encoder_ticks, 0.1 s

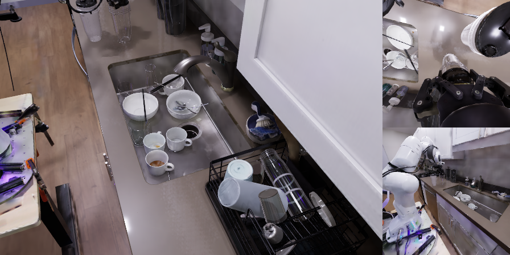R joints 32 42 15 -67 -16 115 36, 594 510 187, 13 3 -99, -23 97 0, 85. Camera 404 -938 805, 26 65 -72, 93 -38 0
2414,2527,2216,1286,1868,3351,2461,85

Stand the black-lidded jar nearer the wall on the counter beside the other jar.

2421,2528,2212,1277,1858,3367,2466,46
